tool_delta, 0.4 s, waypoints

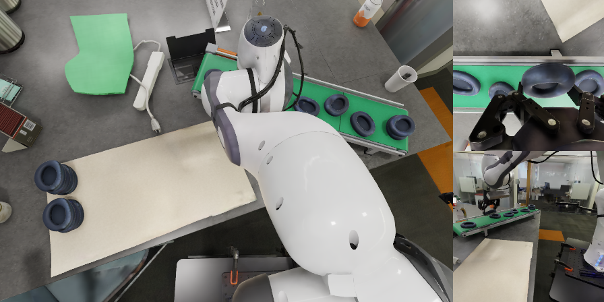R 133 648 419, 11 96 24, -96 4 29, 78. Camera 818, 9 94 32, 100 -9 0

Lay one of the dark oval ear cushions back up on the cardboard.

R578505482494538482461
